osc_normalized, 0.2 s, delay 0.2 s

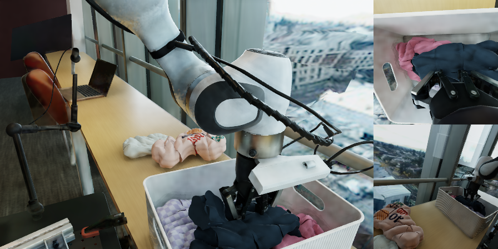R 590 -51 117, 0 0 -100, -100 2 0, 40. Camera 295 -420 527, 35 85 -39, 92 -38 0

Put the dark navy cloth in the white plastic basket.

[-0.002, -0.001, -0.001, 0.000, 0.000, 0.000, 0.09]
